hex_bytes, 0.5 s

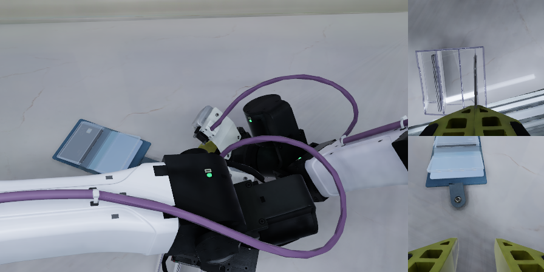R -10 652 415, -75 54 38, 45 -1 89, 32. L 19 573 216, 6 96 27, 97 0 -23, 2. Camera 710, 0 82 58, 100 0 0

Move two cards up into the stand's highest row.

800800800800800800AA67F8840814822807814FFF
